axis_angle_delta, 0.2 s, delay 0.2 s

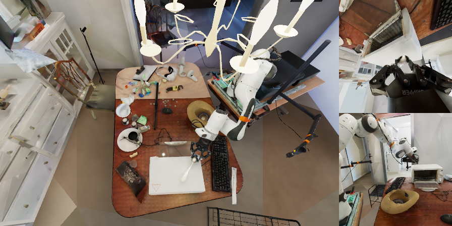R 729 421 270, 60 34 -72, -51 86 -1, 44. Camera 991 578 1195, -24 -49 -84, -90 43 0

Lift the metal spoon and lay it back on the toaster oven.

position: 0.2 0.1 0.3; rotation: 0.82 -0.56 0.12 0.3; gripper: 0.4
